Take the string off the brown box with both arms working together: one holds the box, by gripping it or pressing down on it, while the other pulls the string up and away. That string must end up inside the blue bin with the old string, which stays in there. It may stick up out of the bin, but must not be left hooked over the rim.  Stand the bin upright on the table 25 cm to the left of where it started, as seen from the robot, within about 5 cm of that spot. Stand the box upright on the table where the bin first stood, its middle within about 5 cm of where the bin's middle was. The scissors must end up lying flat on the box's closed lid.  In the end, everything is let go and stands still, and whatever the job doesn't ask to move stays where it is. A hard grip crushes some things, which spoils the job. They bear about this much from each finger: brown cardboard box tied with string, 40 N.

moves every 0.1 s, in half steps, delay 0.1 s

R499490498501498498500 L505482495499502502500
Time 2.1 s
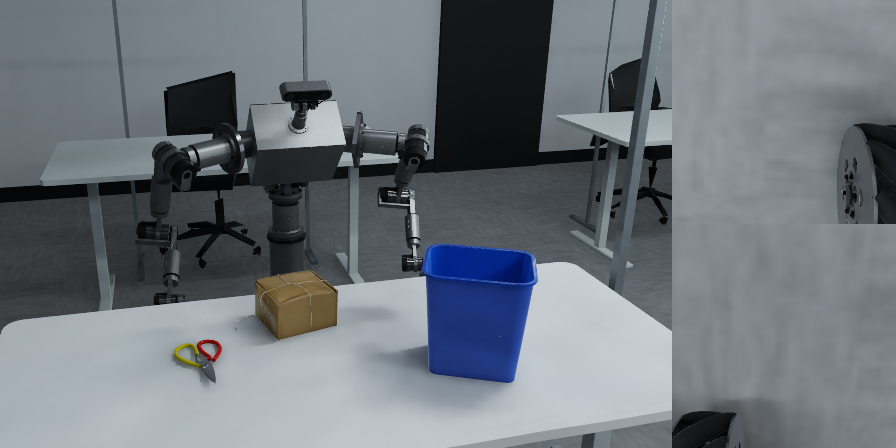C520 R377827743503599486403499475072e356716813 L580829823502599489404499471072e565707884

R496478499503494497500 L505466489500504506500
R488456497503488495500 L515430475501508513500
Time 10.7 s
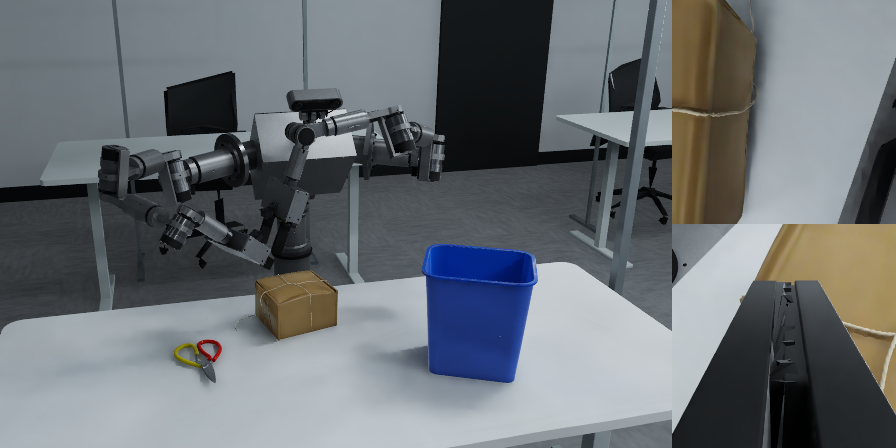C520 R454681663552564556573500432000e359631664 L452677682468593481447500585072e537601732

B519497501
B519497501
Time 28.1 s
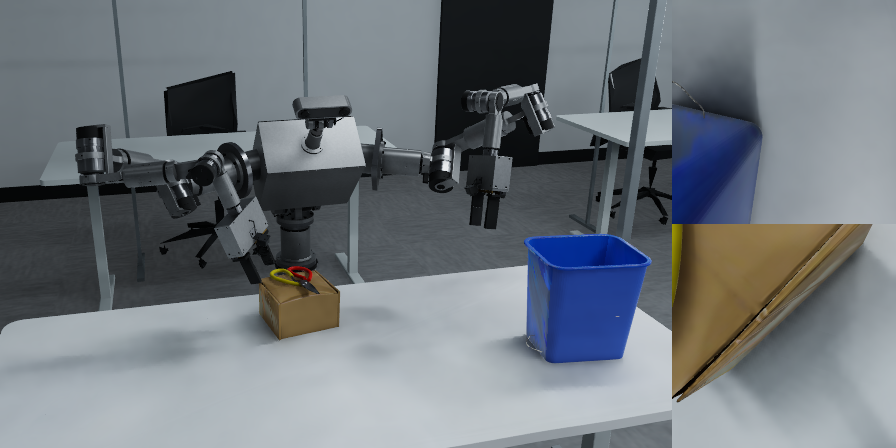C520 R449680646538592509474520405071e351618645 L580657660489596473474523594069e629587737

R459514490489464474500 L387562526500494508500
R465520492487464473500 L389566527500496508500
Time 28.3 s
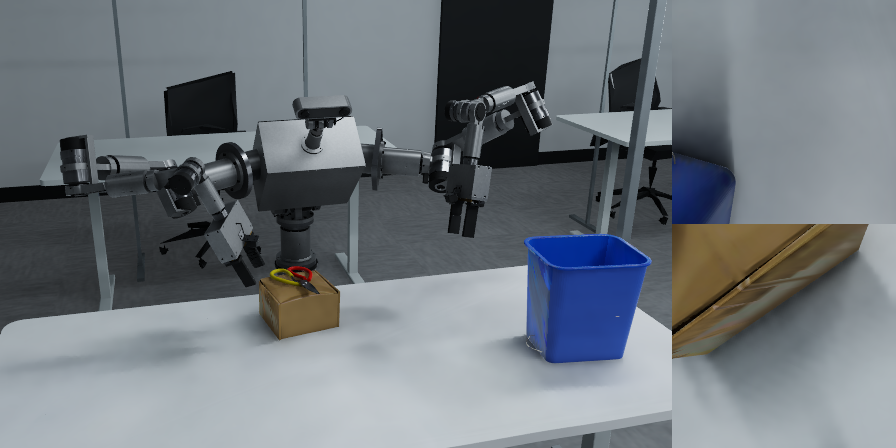C520 R444681645545589510491516402071e342625648 L567664663486595473470522593069e626585735

R469526493485466473500 L389566527498496508500
R478536498483466472500 L388566529500494506500
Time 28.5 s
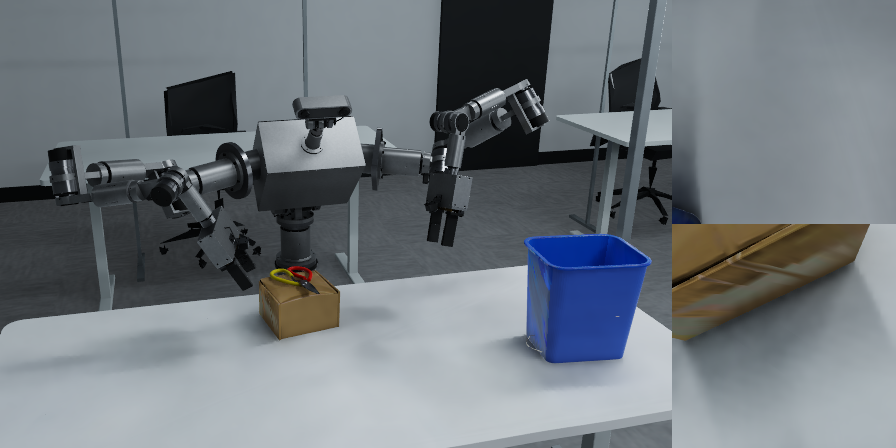C520 R442683644553584512506510401071e335632652 L555670665483594471467522592069e620583732

R484542499480466474500 L389564527500496506500
R491550502480468476500 L389566527500496506500
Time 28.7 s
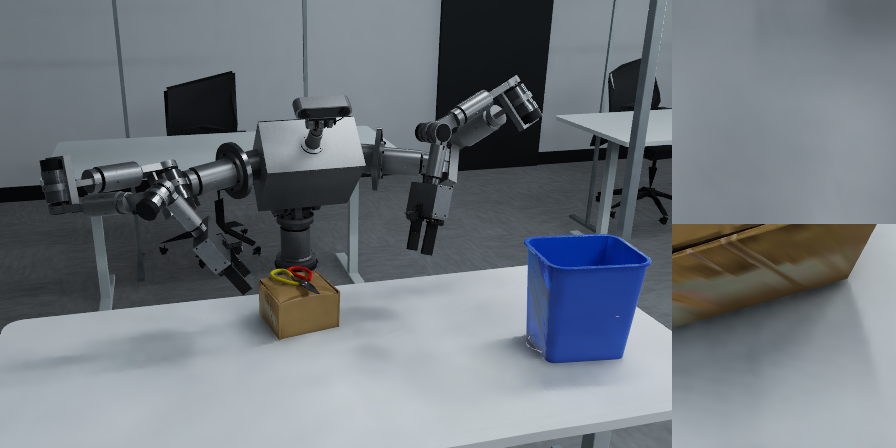C520 R440687644560579513521500402071e329638656 L542677668480594471464521591069e611580728

R499556502480470474500 L389566527500496508500
R503552505485476479500 L390566527500496508500e385486467
